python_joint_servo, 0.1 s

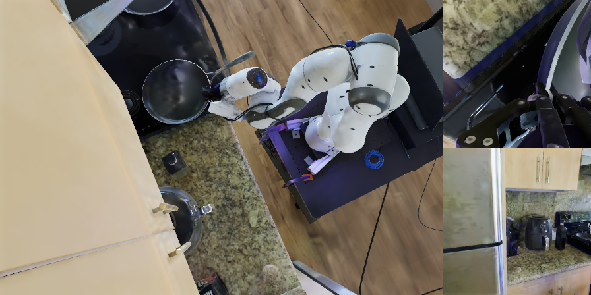R joints -23 -9 -19 -160 -3 182 86, 383 -323 67, 41 -30 -86, 69 -51 51, 5. Camera 540 116 1469, -8 -17 -98, -90 44 0
arm.servo_j([-0.396, -0.161, -0.334, -2.792, -0.055, 3.173, 1.499])
arm.gripper.move(0.005)

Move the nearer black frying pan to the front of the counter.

arm.servo_j([-0.371, -0.174, -0.356, -2.780, -0.052, 3.193, 1.477])
arm.gripper.move(0.000)
